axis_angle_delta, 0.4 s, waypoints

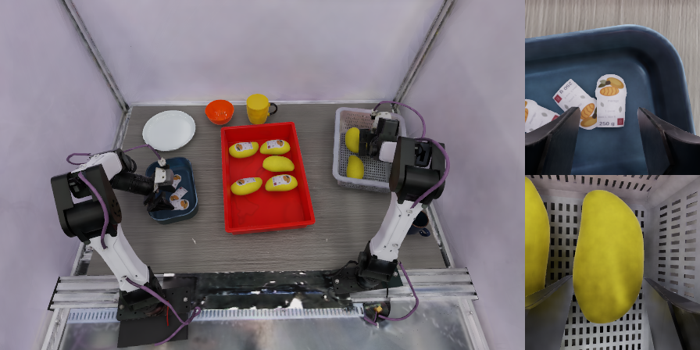R 451 -475 30, 68 -32 -66, -25 -95 20, 67. L 314 264 56, -1 -79 -62, -100 0 1, 58. Camera -162 21 923, 52 -6 -85, -11 -99 0

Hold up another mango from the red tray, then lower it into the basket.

right position: 0.4 3.6 11.8; rotation: -0.19 0.18 0.96 5.2; gripper: 6.9
left position: 1.7 -2.0 7.1; rotation: -0.38 -0.16 0.91 16.4; gripper: 5.8
